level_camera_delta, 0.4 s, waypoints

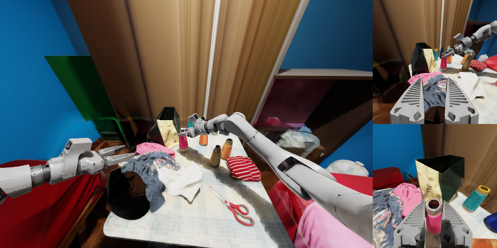R -36 478 597, -63 58 51, 63 0 77, 55. L -293 399 353, 49 46 74, 83 0 -55, 76. Base. Camera 658, 0 56 83, 100 0 0

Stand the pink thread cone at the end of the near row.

R638474486502512500494 L500500500500500500501 B500500500
